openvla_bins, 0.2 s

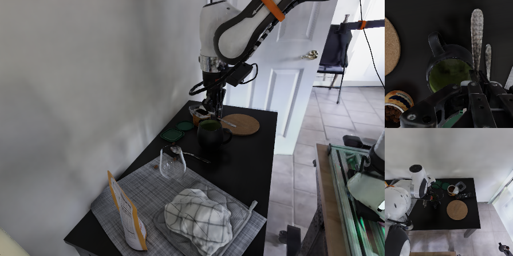R 79 -44 749, 6 83 55, -54 49 -69, 7. Camera 545, -3 -84 -54

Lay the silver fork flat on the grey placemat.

96 136 97 126 103 111 0
